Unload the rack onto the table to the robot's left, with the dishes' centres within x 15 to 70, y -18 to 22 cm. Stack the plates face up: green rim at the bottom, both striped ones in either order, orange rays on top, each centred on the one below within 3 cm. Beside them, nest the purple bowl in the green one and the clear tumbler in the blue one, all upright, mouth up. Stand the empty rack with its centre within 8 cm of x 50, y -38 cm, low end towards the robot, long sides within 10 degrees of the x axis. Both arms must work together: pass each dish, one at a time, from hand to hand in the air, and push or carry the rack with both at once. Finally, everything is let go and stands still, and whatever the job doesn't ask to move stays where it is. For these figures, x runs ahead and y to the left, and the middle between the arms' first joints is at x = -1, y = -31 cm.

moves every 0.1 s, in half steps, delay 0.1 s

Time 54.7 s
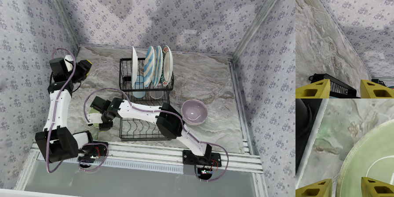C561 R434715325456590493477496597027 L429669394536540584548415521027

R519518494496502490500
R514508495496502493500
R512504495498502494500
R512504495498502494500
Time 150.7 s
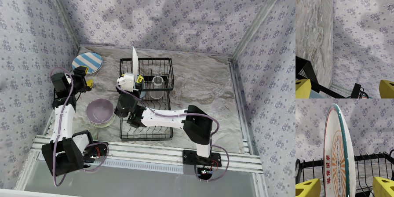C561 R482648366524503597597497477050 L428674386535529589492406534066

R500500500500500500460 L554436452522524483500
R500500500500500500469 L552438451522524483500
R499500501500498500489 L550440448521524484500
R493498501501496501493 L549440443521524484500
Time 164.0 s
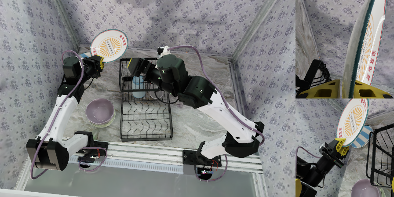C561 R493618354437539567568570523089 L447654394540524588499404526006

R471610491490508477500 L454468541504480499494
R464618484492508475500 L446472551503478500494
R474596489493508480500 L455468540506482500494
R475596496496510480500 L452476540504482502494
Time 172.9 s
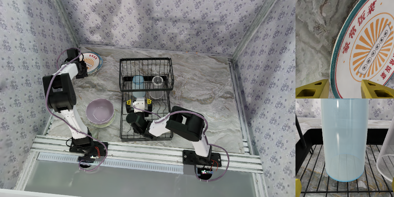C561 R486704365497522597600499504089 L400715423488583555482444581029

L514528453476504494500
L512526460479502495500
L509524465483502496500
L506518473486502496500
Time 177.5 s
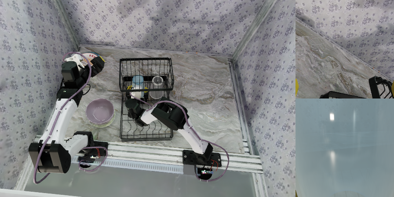C561 R485707389514511598599501486076 L437662393524526593576435498092

R500506497 L520488498516512509500
R501504499 L515490502512510508500
R501504499 L511494506511508506500
R501504499 L509496508510506505500
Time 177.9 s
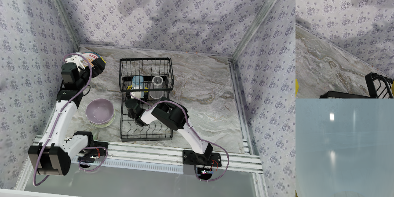C561 R485707389514511598599501486076 L439661392526524593577437494092

R501504499 L508496506508504503500
R501504499 L508496506508504503500
R501504499 L507496507507504502500
L505496506507502502500
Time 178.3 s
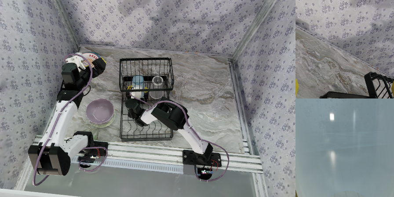C561 R485707389514511598599501486076 L439661392528522594578438492092

L502498506
L501502504
R501504499 L498504504
L499506501
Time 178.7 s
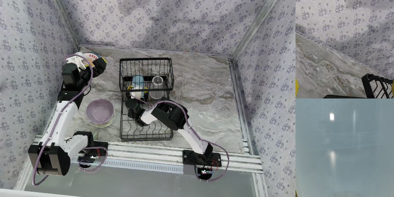C561 R485707389514511598599501486076 L440660393528519594578438489092

L499506501
L499504501
L499504501
hold
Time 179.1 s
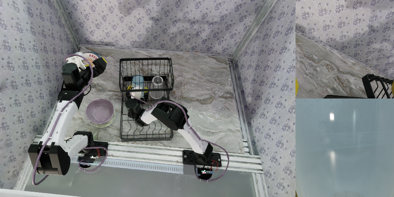C561 R485707389514511598599501486076 L440660393528520594578438489092

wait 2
R502494482 L514488482509508508500
R502486463 L529474463519518515500
R504482438494500500490 L541462447530526522500
R502480418493500501490 L548446436538530525500
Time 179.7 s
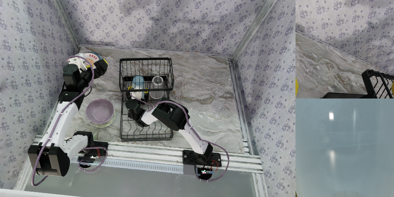C561 R486707386513513598599501487076 L443660389532517593580443483092

R500478406492500500490 L548446436542532527500
R500476404493500501490 L547452439542532527500
R500476431 L535466455531524520500
R504472432497500505490 L535470455530522519500
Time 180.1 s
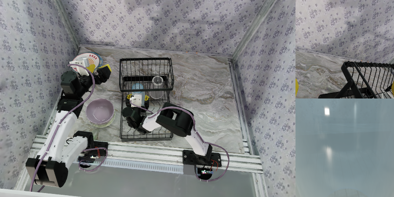C561 R485707372511519598599497490076 L449654381544505589582458462092

R506468428495500507490 L535470452530522519500
R504466429495498507490 L533472452529522517500
R500458422494498508490 L530470449532522517500
R503452422494498511490 L530474447533522516500
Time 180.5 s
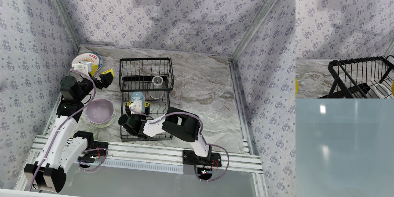C561 R486707361509524597600494493076 L454651375553498585581470449092

R501446426494498514490 L531478448530520516500
R496432426489498518490 L530478447530522516500
R493422429485498522490 L529476448533520516500
R490410429483500526490 L527482446532520517500
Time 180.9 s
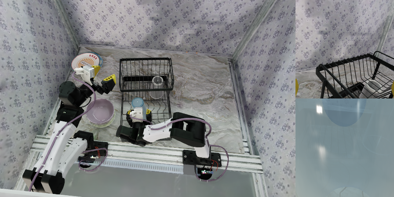C561 R487706348507534594599488497076 L458648367561491579577484438092

R502408434478502536490 L532484437536524519500
R515414441472504544490 L533480428541526519500
R527426455467506551490 L536488423543528521500
R523430463466508555490 L535488418544530520500
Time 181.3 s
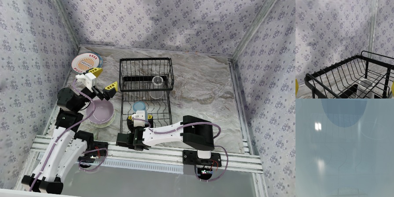C561 R491699339503549587600497498076 L463646358571483568569503428092

R517440468464508556490 L533490417547530520500
R514450471464508553490 L530494417547528520500
R511456477463510552490 L528498414547528520500
R504452480463510552490 L525502414547528517500
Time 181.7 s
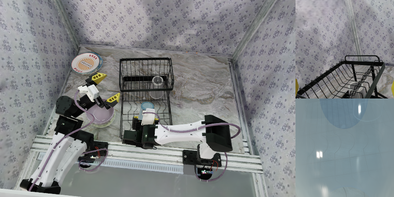C561 R498694334496566575599514492076 L468645345582477552556526422092

R499448487463512554490 L521506415547528517500
R495442488464512556490 L519512416546528515500
R486436491464510556490 L519514416547528514500
R479430492465510557490 L519516416546528513500
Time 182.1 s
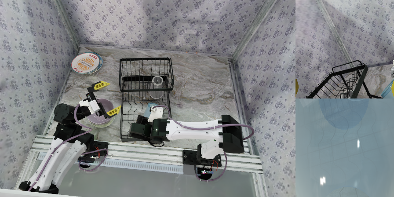C561 R503692332489580559594527480076 L471646333591473533542549424092

R472420496465508560490 L532510437536524511500
R463406498466508565490 L543502459528516507500
R455392500470506569490 L533502486515504505500
R450384501472506571490 L516502515505490503500
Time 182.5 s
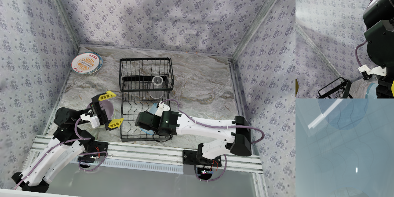C561 R507689332480589542587536466076 L478648320596473509524563427092

R450378504473504572490 L498496528503482500500
R450370507473502572490 L495494521500486500500
R447362510477500574490 L496494517499490501500
R447354510479500575490 L496496514497490500500
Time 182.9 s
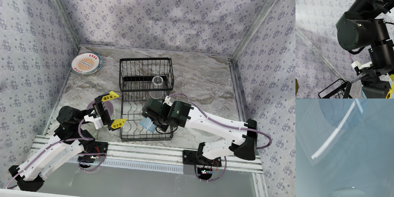C561 R507683332466590528577543454076 L478648322595473512528565429092

R447348512480498577490 L497496511497492500500
R450344515483498577490 L497496505
R454364511493494565490 L499496501
R457362512496494565490 L500496497
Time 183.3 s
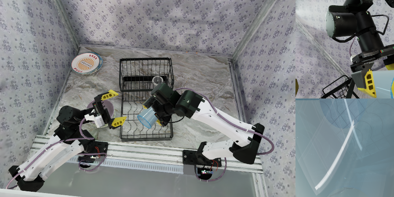C561 R506674334449585515564549440076 L478648324595473517531565430092

R461360513496494565490 L499496496
R463360519501496561490
R465362521504494561490
R465370518505492557490
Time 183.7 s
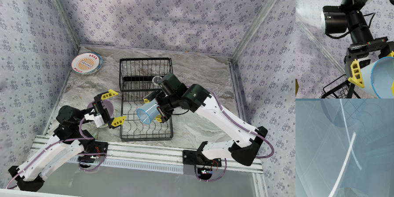C561 R506667336435576506553550432076 L478648325595473518531564430092

R468376521505492554490
R468380518507492550490
R466390516511492546490
R468400518512492540490
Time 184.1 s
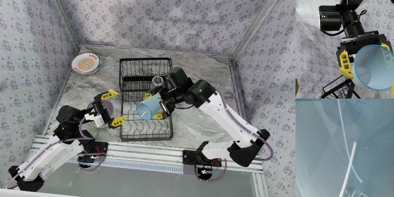C561 R506661337427568501546550427076 L478648325595473518531564430092

R469406522512494540490
R472404525512494540490
R472404525513494539490
R472404522518494538490
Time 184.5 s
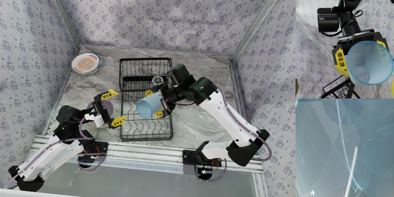C561 R505660338423564497543547423076 L478648324595473518531564430092

R472410520521494535490
R475416517524494533490
R473418518525494531490
R475420520527494530490
